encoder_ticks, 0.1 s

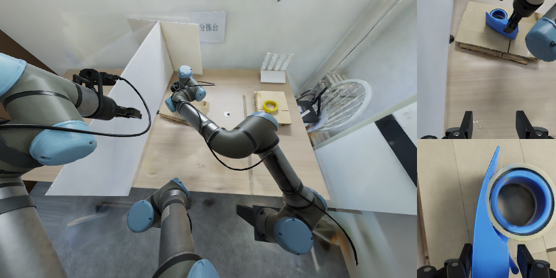R joints -44 -150 -38 -70 95 342, 716 276 90, 11 23 -97, 90 -44 0, 52. L joints -47 -54 -111 -86 73 40, 369 361 406, 45 -1 -89, 0 -100 1, 50. Camera 102 10 785, 44 7 -90, 10 -99 -3
1547,339,1619,1256,3132,5944,52,1514,1436,785,1074,2883,2502,50

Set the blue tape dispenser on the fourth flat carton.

1546,354,1631,1230,3130,5943,75,1514,1436,785,1074,2883,2502,50
